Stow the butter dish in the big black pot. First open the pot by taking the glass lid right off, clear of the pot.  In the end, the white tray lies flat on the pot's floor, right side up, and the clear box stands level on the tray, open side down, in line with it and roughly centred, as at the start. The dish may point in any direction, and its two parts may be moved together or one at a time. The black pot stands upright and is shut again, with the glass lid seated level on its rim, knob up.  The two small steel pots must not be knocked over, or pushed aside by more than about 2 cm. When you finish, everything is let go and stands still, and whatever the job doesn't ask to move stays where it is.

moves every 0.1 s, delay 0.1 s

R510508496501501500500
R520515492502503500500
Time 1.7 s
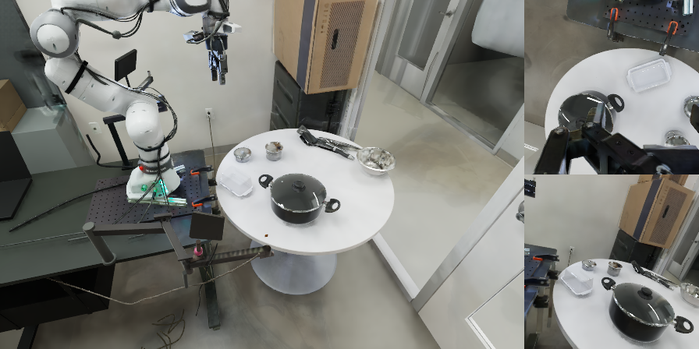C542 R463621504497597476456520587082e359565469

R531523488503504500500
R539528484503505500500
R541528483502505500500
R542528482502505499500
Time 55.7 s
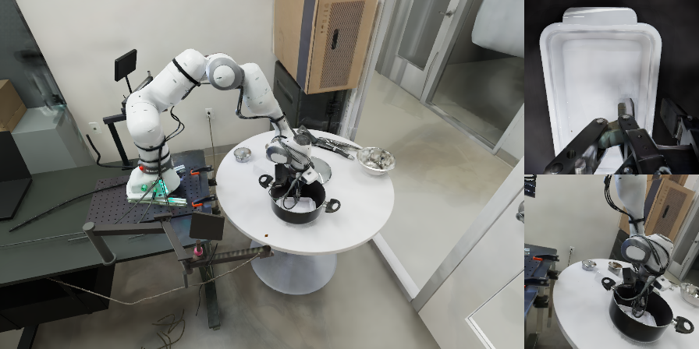C542 R543754484500600501503499600031e468603498

R495462500
R491446500
R487433501
R483423505500501503500
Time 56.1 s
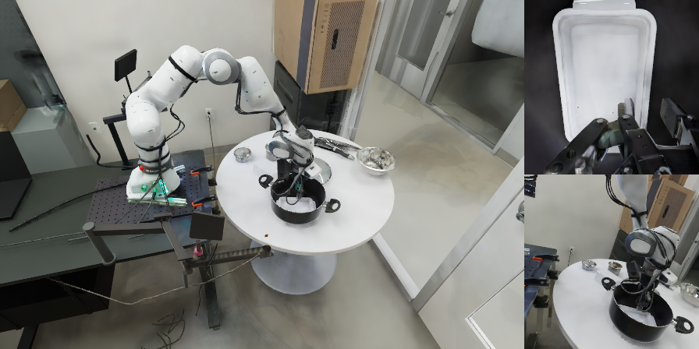C542 R547742483502600501502498600031e464596498

R478419509500504503500
R468438521502510503500
R460459531504514503500
R456478534504516503500
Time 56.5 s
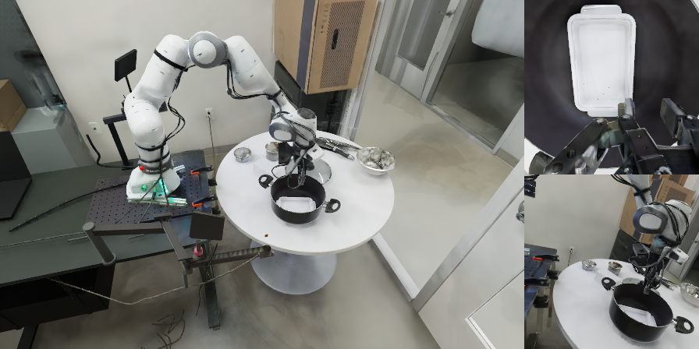C542 R546724486503600503505496600031e456584498

R454491536505517503500
R456496537505519501500
R461497535505519500500
R461497537505519499500
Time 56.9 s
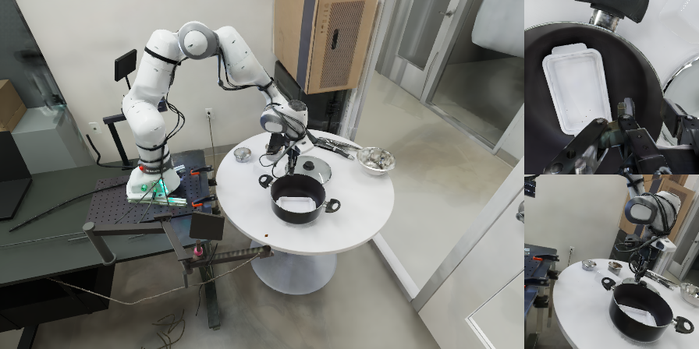C542 R535721498502600509522491597031e448578500

R462497540506520498500
R463496538506519498500
R463496539506520498500
R462496538506520498500
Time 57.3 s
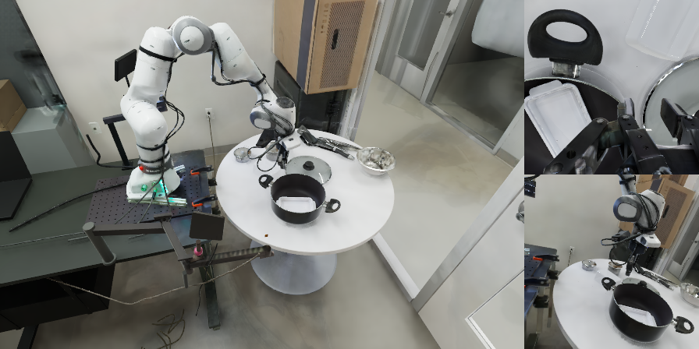C542 R527721510506599514537485592031e443574502

R464496536505519498500
R463500536505519497500
R464503536505519497500
R465505534505518497500
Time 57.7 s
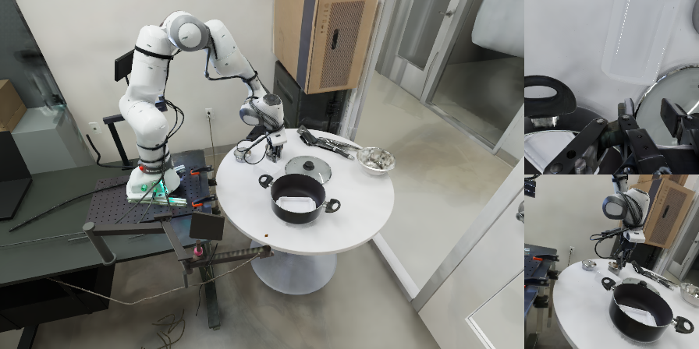C542 R519721522512598518552478583031e439572504

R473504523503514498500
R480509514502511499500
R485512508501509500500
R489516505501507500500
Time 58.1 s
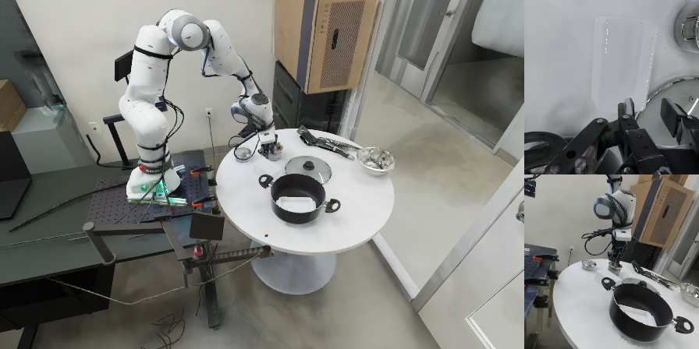C542 R513723529515597520559475577031e438572505

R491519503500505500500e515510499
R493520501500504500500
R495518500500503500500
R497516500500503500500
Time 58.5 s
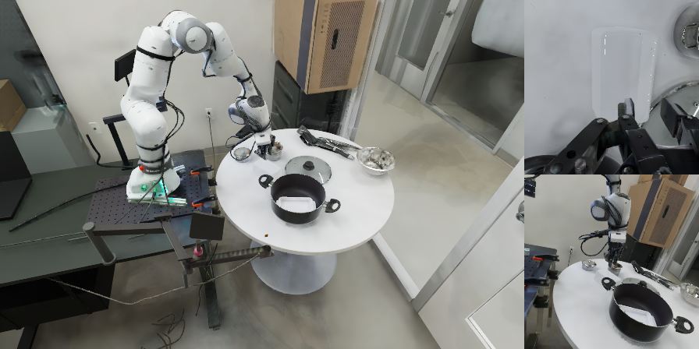C542 R510727530516597520563474573031e441574505

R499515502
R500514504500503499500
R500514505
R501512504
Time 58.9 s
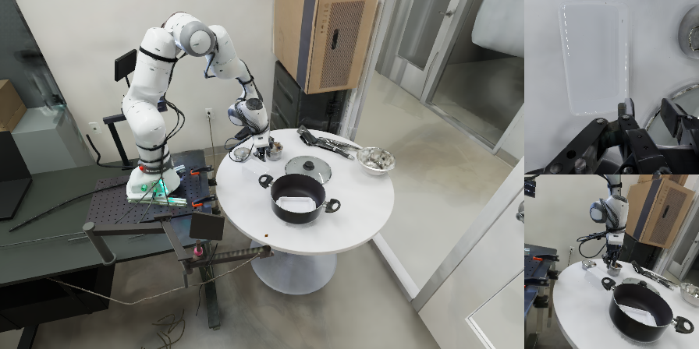C542 R509730531517596520564473572031e443576505

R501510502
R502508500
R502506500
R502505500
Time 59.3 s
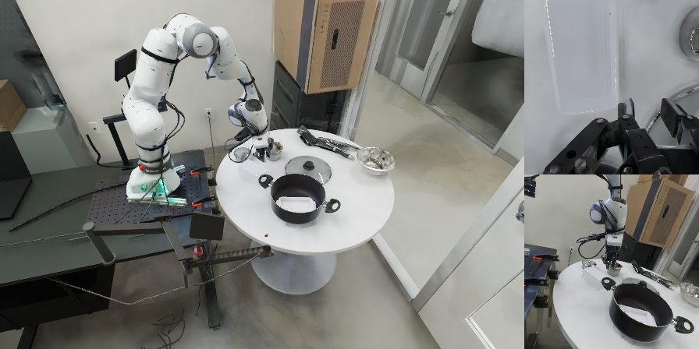C542 R509731531517596520565473572031e444577505

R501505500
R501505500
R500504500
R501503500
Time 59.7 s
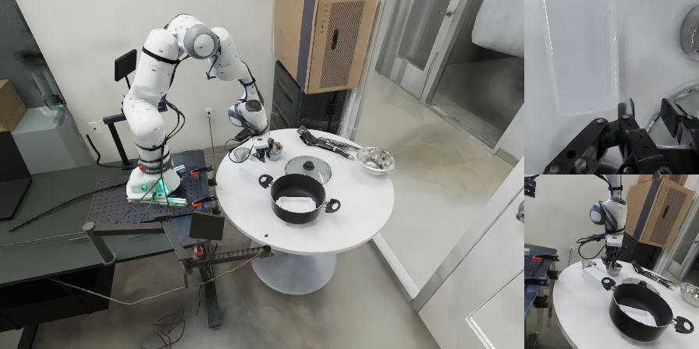C542 R509732531518596520565474571031e445577505

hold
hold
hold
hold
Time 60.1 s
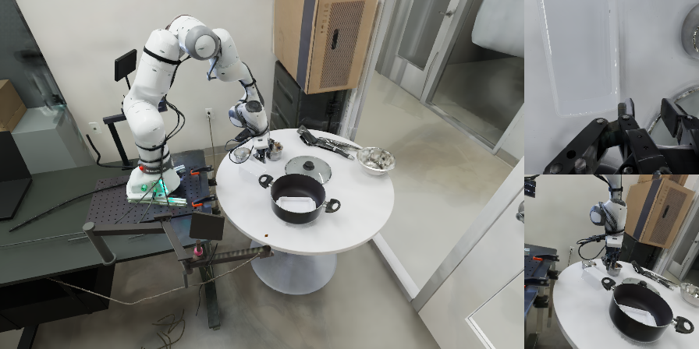C542 R510732531518596519565474571031e446578505

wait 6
R490499498500499500540
R481500497500499500540
R473500495500498500540
R467500493500498500540
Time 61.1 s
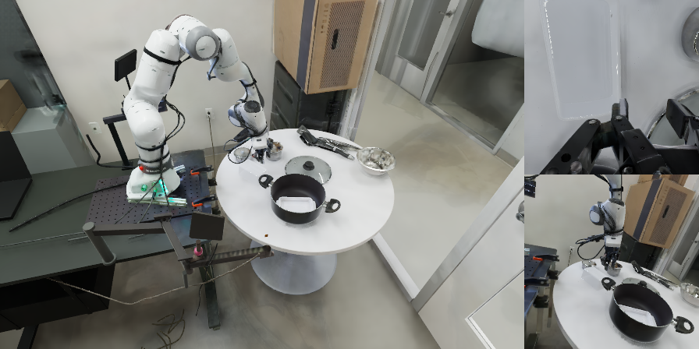C542 R508733532518596520565473571046e446578505

R475499493499498501532
R478498492499498501523
R480498493499498500515
R478497493500498500506
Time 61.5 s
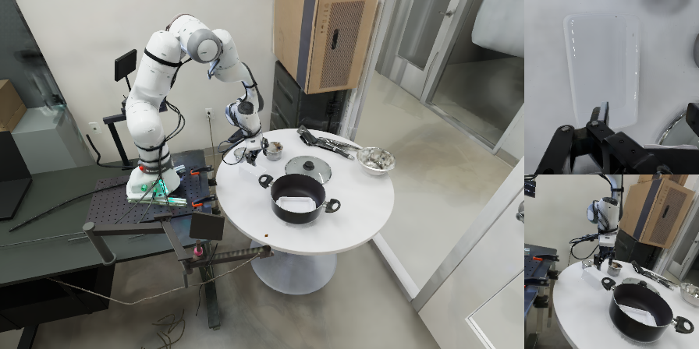C542 R500734530517597520564474572082e447578502

R484496495
R490495497
R493494499
R492494500
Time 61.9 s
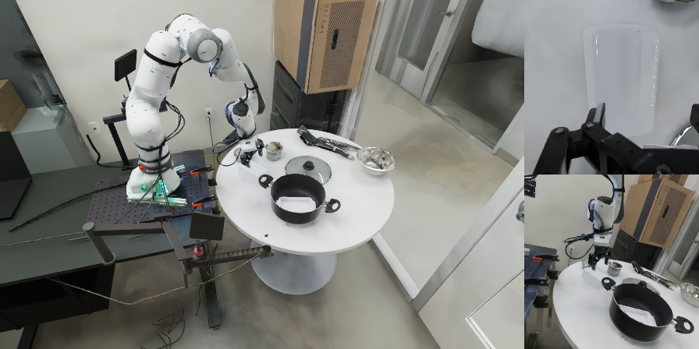C542 R495734529516597519564475573081e447577502

R492494500501498499500
R492494500
R491494500
R493494499
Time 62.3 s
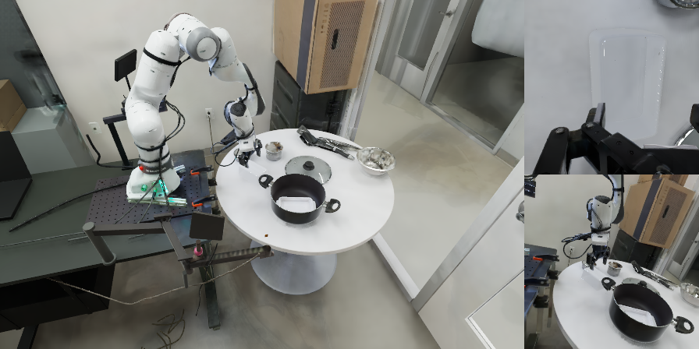C542 R493735529516597519563475573081e446577504

R495494499
R497494499
R497494498
R497493498
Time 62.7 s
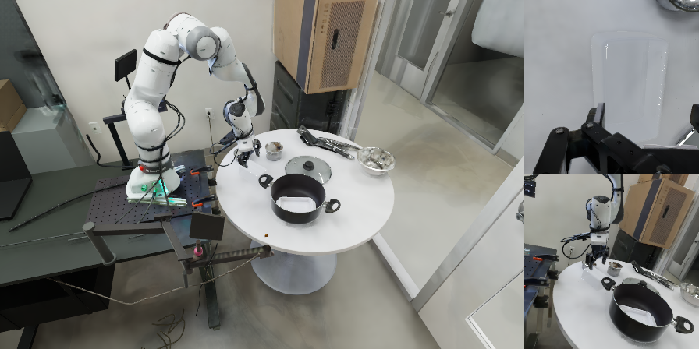C542 R492735529516597519563475574081e445577504

R497493499
R497493499
R498495500
R498497500
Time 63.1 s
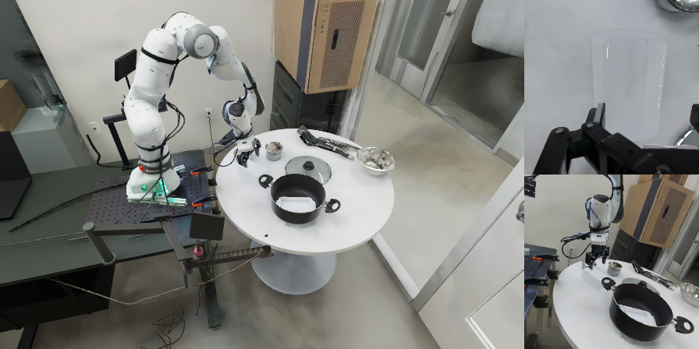C542 R491733528517596520562474574081e443576504

hold
hold
R501502500
R501502500
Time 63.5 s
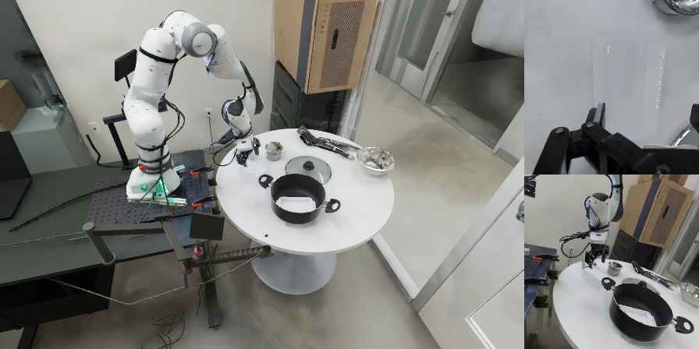C542 R491733528517596521562473574081e442575504

R501502500
R501502500
R501502500
R501502500
R501502500
R501502500
R501513499
R501523499
R501530499
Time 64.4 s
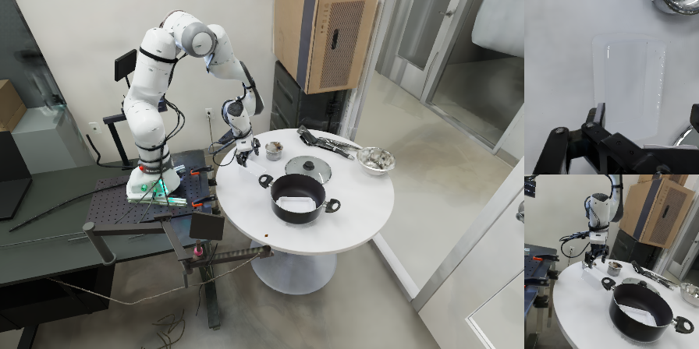C542 R490734528517596521564473572081e443576506

R503534500
R504532501498498499500
R506528501498498499500
R506522501498497499500
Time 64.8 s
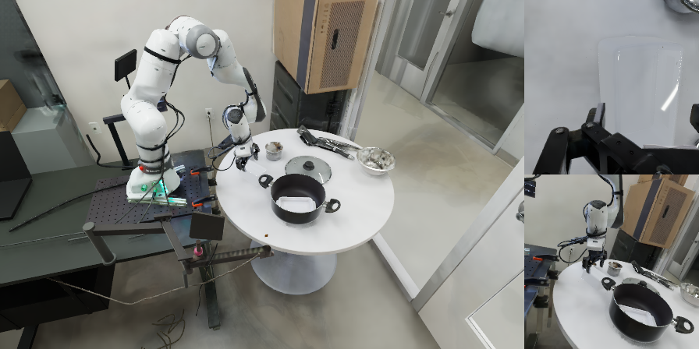C542 R490742528517596521565473571081e445580511

R506517501498497499500
R506512501498498498500
R505508501498498498500
R506506502498498499500
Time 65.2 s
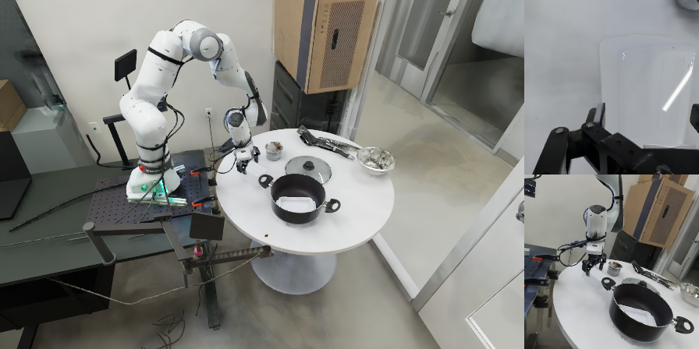C542 R490745528517596521564473572081e446583514

R506505503499497499500
R506505504499497499500
R506505504498497499500
R506506504498497500500
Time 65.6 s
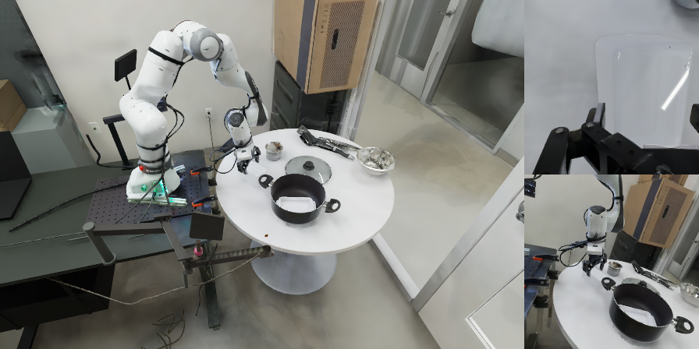C542 R491745529517596521564473572081e446584514

R505508504497497501500
R504509503495497503500
R504509502493498504500
R505509501492499505500
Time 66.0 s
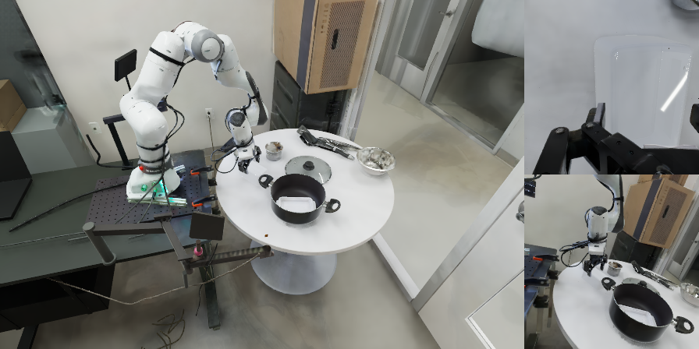C542 R492746530515597519563475574081e449585512

R506508501492500505500
R506508501492501505500e556533438
R507508501493501505500e557541437
R508508501494501506500
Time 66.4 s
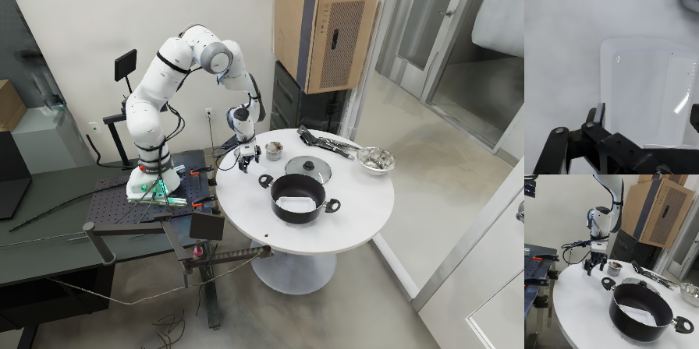C542 R491746530510599511564485575081e458590502

R509510500494500507500
R505510502494500507500e528539483
R502508504494499507500e519533497
R500506505494498506500
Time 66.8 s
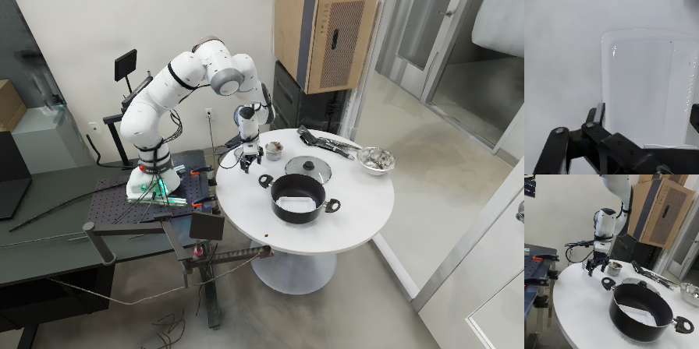C542 R492747529505600506566492575081e467598492

R501503505494498505500
R501502505495498504500
R500502504496498503500e504512507
R500501504497498502500e502508507
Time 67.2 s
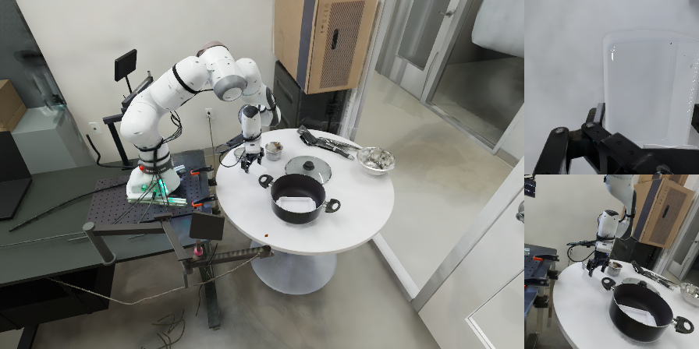C542 R492748529502600503566497575081e469602493

R501501502498498501500
R502500500498498501500
R502501499
R502501499
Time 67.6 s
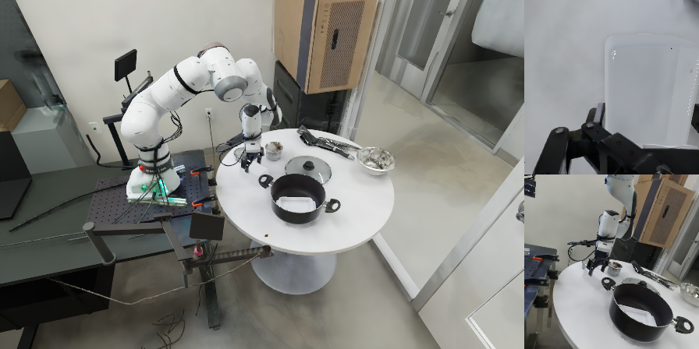C542 R492747530501600502565498576081e469603494

R501502499
hold
hold
hold
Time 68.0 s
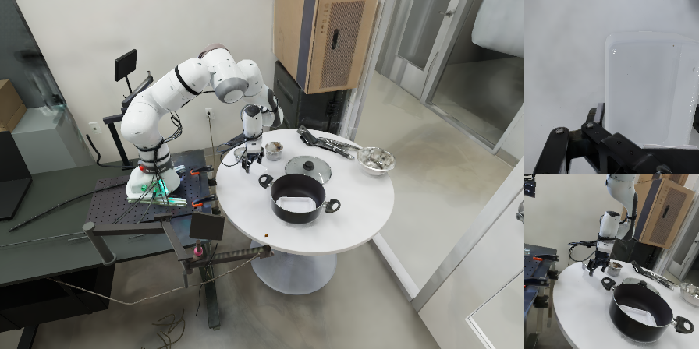C542 R493748530500600501565499576081e470604494

hold
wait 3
R500498500500500500460
R500498500500500500460
R500498500500500500460
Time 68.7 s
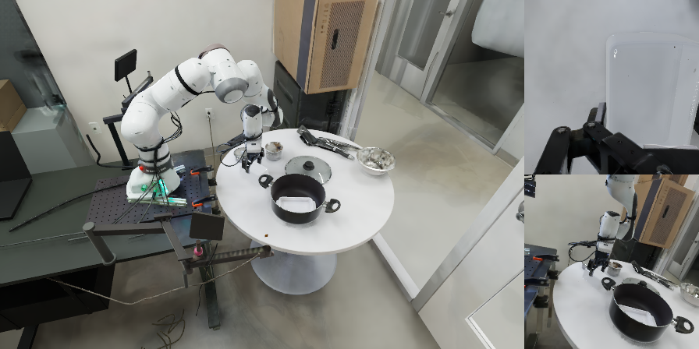C542 R493748530500600501565499576079e470604494

R500499500500500500460
R500499500500500500460
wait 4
R500491501
R500484501
R501468501
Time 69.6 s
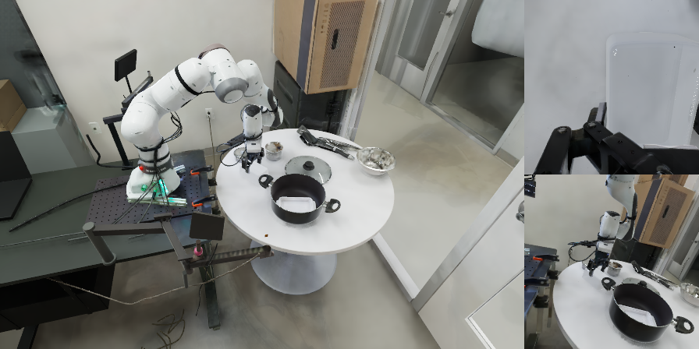C542 R492748530500600500565500576079e469603494

R502454499
R504436498
R507425496500499497490
R512419491499497496490
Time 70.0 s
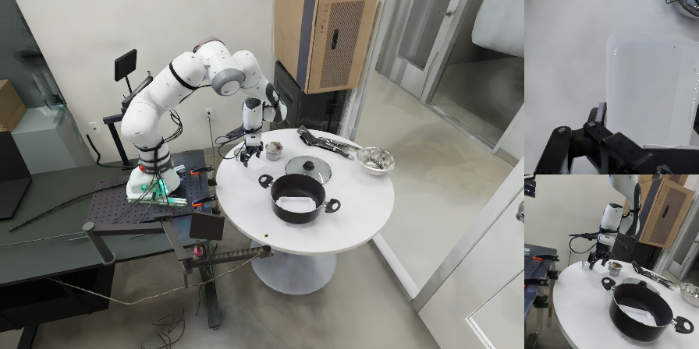C542 R491737531497600501566501575079e465596494

R516417487501495491490
R514440489501496491490
R505463490501498494490
R493486490
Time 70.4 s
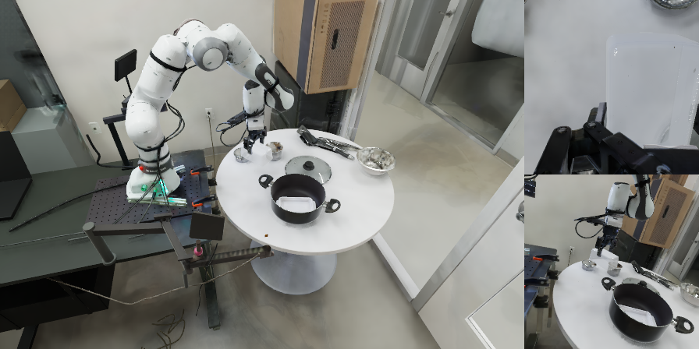C542 R497715530504600503563495578079e453581498

R487500491
R487505492
R490505494
R494503496
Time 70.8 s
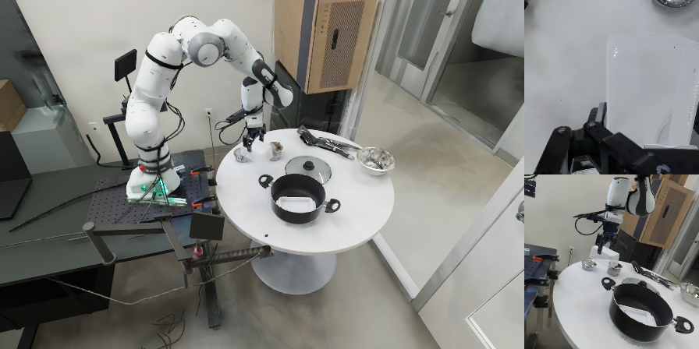C542 R495713528504600502562496579079e450578497

R498500500
R500499502
R501498504
R500498504
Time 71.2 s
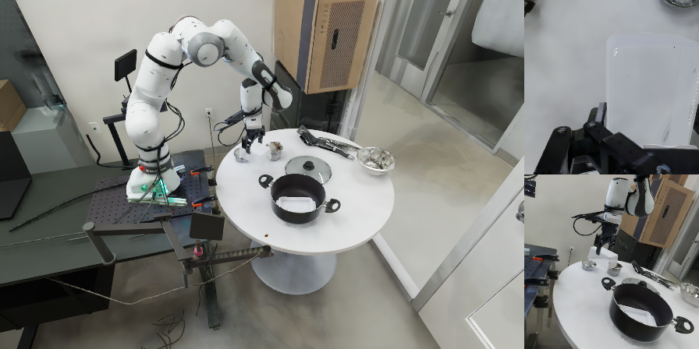C542 R495714527504600502562496578079e450578497

R499498504
R498499503
R498500502
R498500502
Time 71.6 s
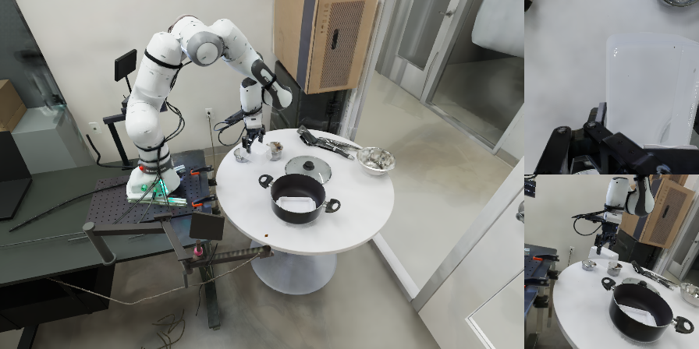C542 R495713527505600502562495579079e450578497

R498501502
R498501502
R499501501e501501500
R503501499500501499490e501501500
R509501496500501497490e501500499
R518501491499501495490e501500498
R528500483498500492490e501499497
R539498475497499489490e500499495
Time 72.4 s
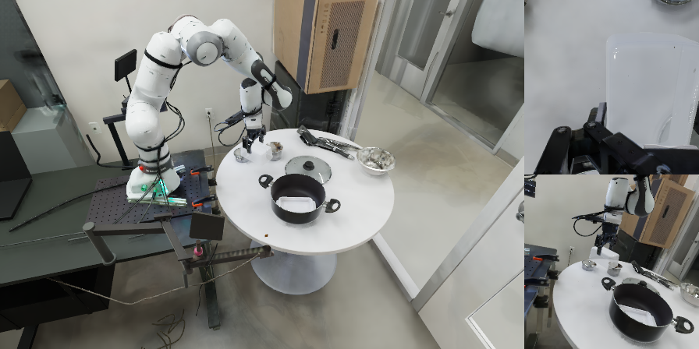C542 R497714528507600504564492576079e449578497

R550496468496496486490e500498494
R560493462494494483490e500498493
R567491459493492481490e500497492
R571488460494491480490e500497492
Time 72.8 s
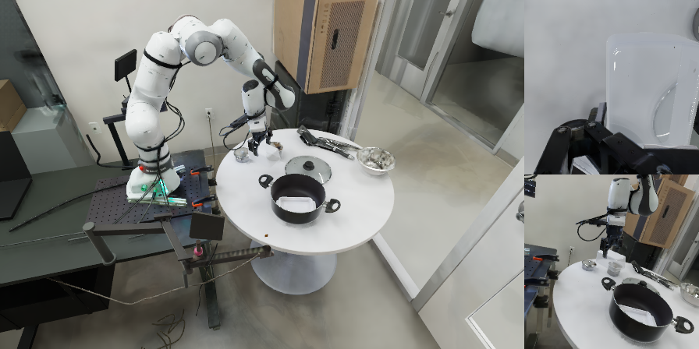C542 R509714521519598503565485575079e449577495

R573485463495490480490e499497492
R575481465496489480490e499496491
R577477466496488479490e498496491
R578473470497487480490e498496490
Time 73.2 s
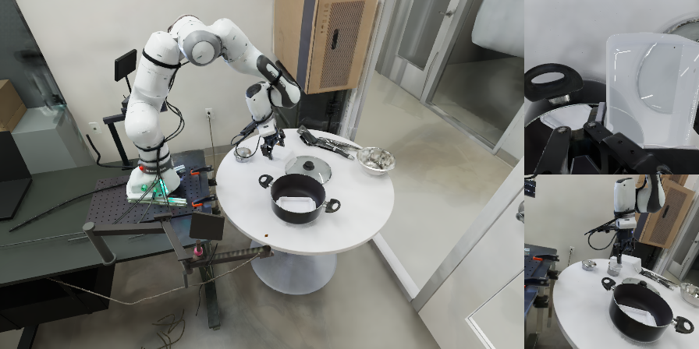C542 R525711513534594504559475577079e449576493

R575471476498485481490e498496490
R571469481499484482490e498496490
R571467484499483483490e498496490
R567467488499482485490e498496490
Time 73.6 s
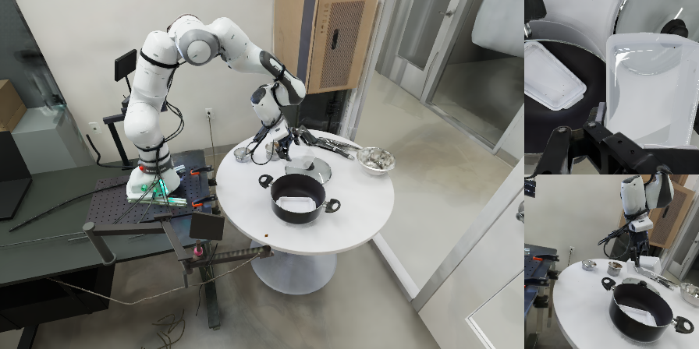C542 R544704506550586509548464580079e449575490

R557469496500480488490e498496490
R547472501500479491490e497496490
R539474502500478494490e496495489
R531477503499478497490e496495489
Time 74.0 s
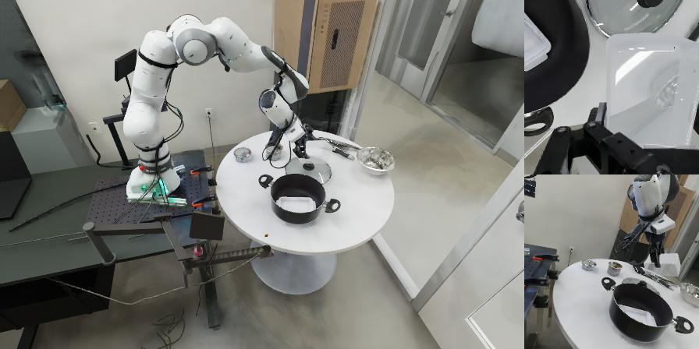C542 R561696503558579519533456583079e448574487

R522481504498478499490e496495488
R514485505497478502490e496495488
R506490504495478505490e496495489
R499494502494479507490e496495489
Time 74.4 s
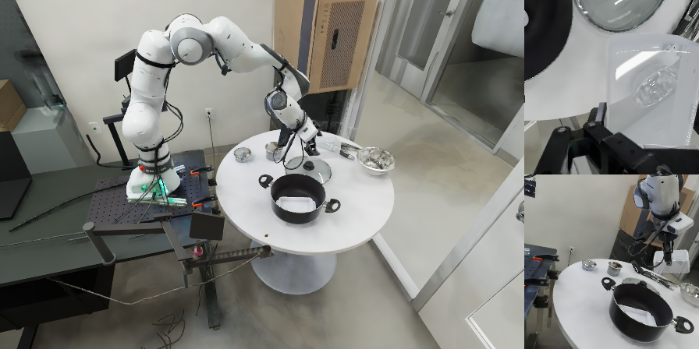C542 R568689503555577532518452586079e447572484

R492499498492480510490e496495489
R486503495491480511490e495496489
R480507490489482513490e496496489
R476510485488483514490e496496490
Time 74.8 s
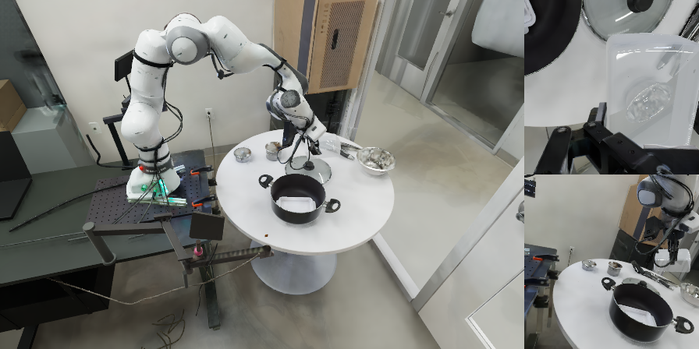C542 R566689501542583537510456589079e445571481

R473512480486485515490e496496490
R471513475485486515490e496497491
R470513471484487515490e496497491
R469513467483489515490e496497492
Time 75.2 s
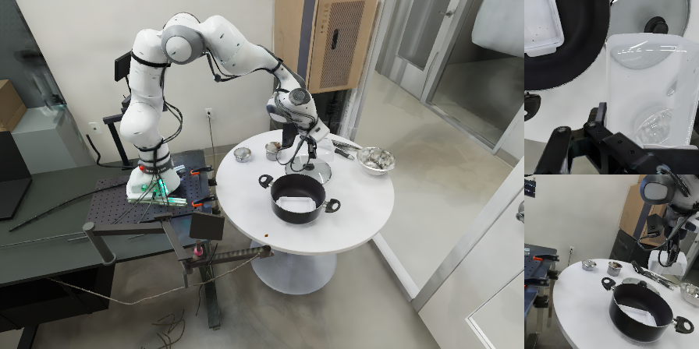C542 R560691496529589534508462592079e444570479

R469512465482490514490e496497493
R470512463481491513490e496497493
R472510463481491512490e497498494
R474509463482492511490e497498494
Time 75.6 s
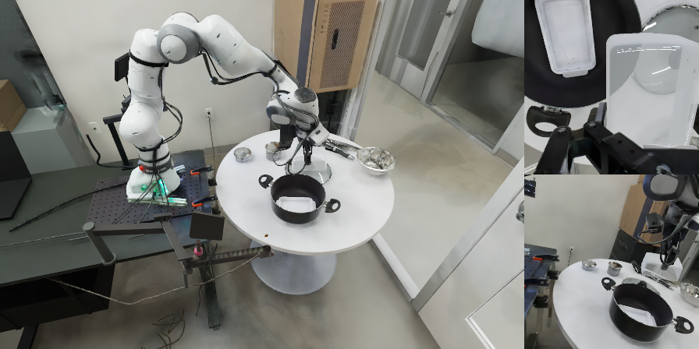C542 R551694486513596525508474596079e443569477

R477507464483493510490e498499495
R481506466483493509490e498499496
R484504470484493507490e499499496
R488503474486494506490e500500497
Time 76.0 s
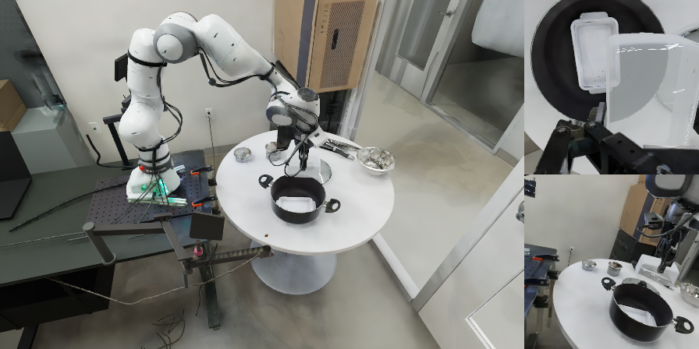C542 R545696479504599517509483598079e442569476

R492502479488494504490e500500498
R495502483489494503490e500500498
R497502486490493502490
R498502488490493502490
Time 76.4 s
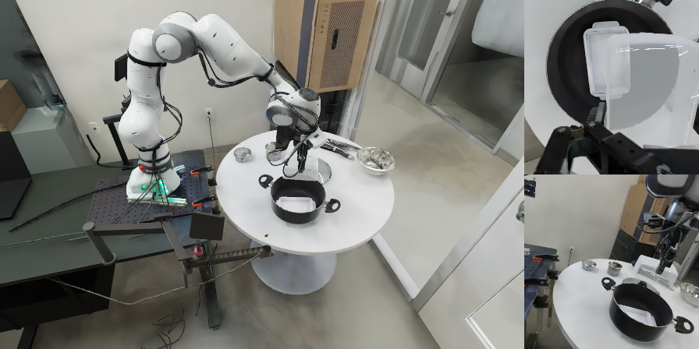C542 R543696477502599514510485598079e442568475

R499501488490493501490
R499501489490493501490
R500501490491493501490
R500501492493493501490
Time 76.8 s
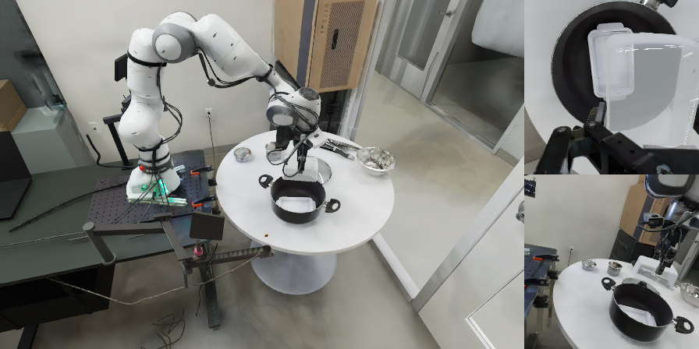C542 R542696476501599511510489599079e442568475

R500501492494494500490
R501500492495494500490
R501500494496495500490
R502500496498497500490
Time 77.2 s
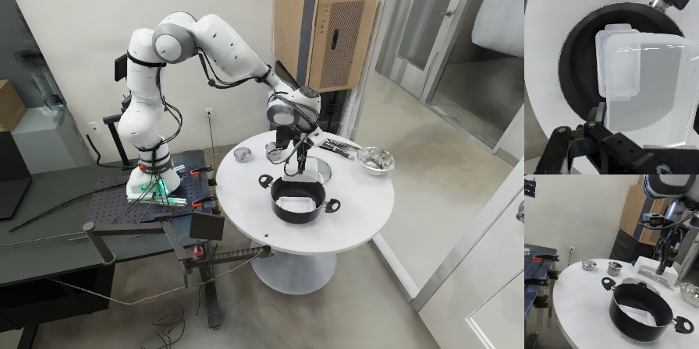C542 R542697474500600508506492600079e442568475

R502500499
hold
hold
hold
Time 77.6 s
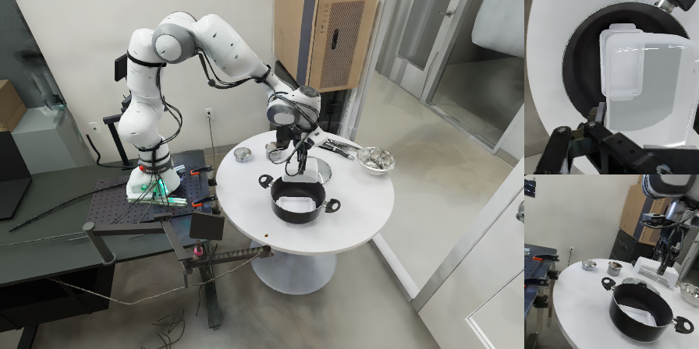C542 R542696474500600506504494600079e443569475

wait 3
R500516500
R500531500
R501537500
R503547500
R504552500
R504546500
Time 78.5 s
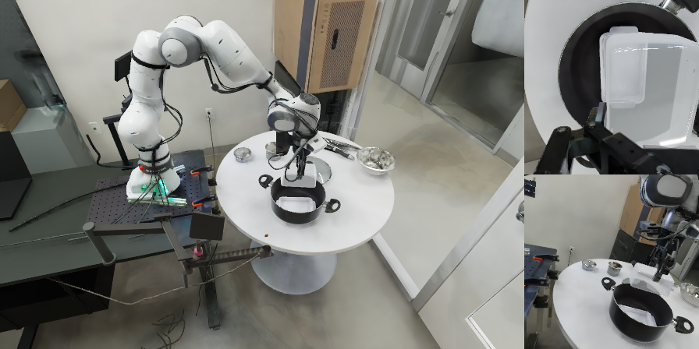C542 R541705474498600506505494600079e446572475

R504548500
R505545500
R506542500
R506531500
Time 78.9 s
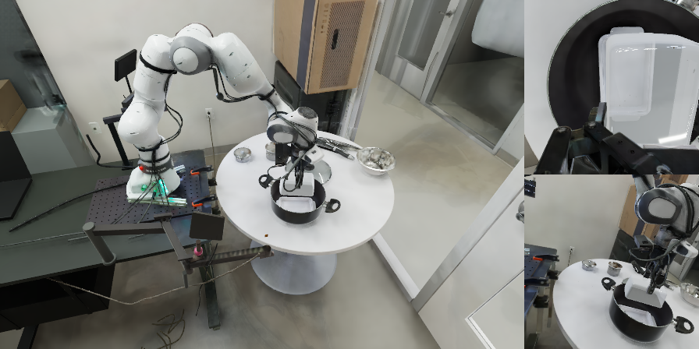C542 R541719474498600506505494600079e453577474

R507527500500498497490
R508523499500498497490
R507522499
R507521499
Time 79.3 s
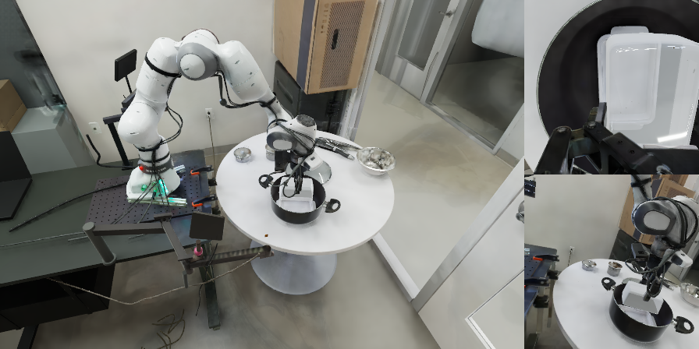C542 R541726474498600506504495600079e457581474

R506519499
R506517500
R506516500
R506516500
